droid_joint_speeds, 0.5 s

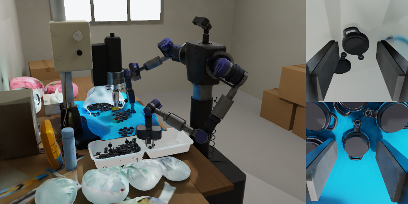R joints 139 -48 -128 -98 70 116 60, 380 -334 110, -13 1 -99, -8 -100 0, 36. L joints 59 87 -56 -85 -40 98 -121, 396 128 22, -14 -32 -94, 91 -42 0, 36. Camera 935 1678 930, -32 -88 -34, -94 34 0

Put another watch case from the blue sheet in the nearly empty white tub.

[0.00, 0.01, 0.01, -0.01, 0.01, 0.01, 0.00, 0.84, 0.01, 0.00, 0.01, -0.02, 0.01, 0.00, -0.01, 0.84]
